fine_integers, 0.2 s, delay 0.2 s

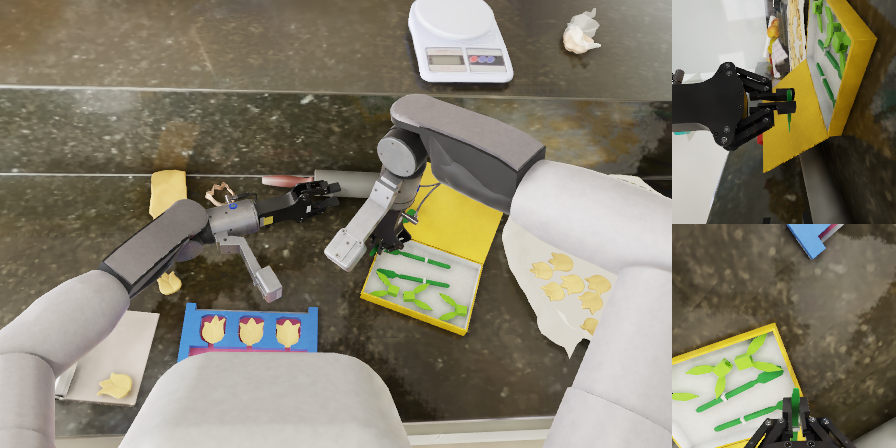R 474 -160 75, 2 0 -100, 69 72 1, 6. L 572 -86 85, 31 -95 0, 5 2 -100, 30. Camera -7 11 846, 56 -11 -82, -6 -99 9
47438,-16014,7533,11569,28970,82,623,57228,-8609,8530,-2679,20387,-20158,3006

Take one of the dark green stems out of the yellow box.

47380,-14159,8157,6864,30371,87,0,57211,-8629,8537,-2689,20379,-20157,2988
